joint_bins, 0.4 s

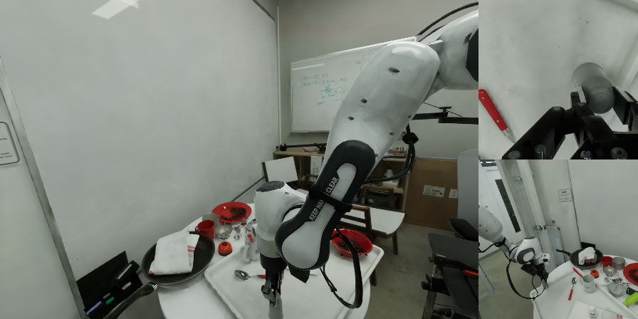R joints 22 48 -7 -108 13 155 3, 582 154 126, -1 0 -100, -5 100 0, 29. Camera 405 559 647, 54 -81 -25, -84 -54 -6

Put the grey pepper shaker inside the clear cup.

123 121 126 123 128 126 124 1
